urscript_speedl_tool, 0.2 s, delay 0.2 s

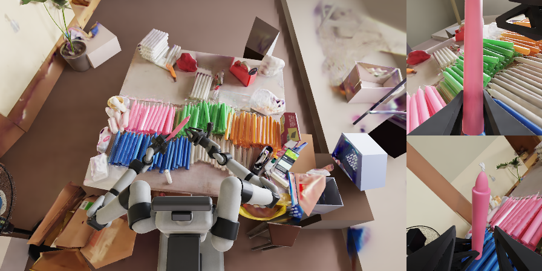R -56 1103 637, -79 -12 60, 37 69 62, 46. L -159 1166 623, 67 18 72, 68 24 -69, 22. Camera 1376, 2 88 48, 100 -2 0

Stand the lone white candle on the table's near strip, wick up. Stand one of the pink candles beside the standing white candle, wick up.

speedl(in_tool([0.001, 0.003, -0.001, 0.00, 0.00, 0.00]), a=5) # right
rq_move(120) # right
speedl(in_tool([0.003, -0.002, -0.002, 0.00, 0.00, 0.00]), a=5) # left
rq_move(224) # left
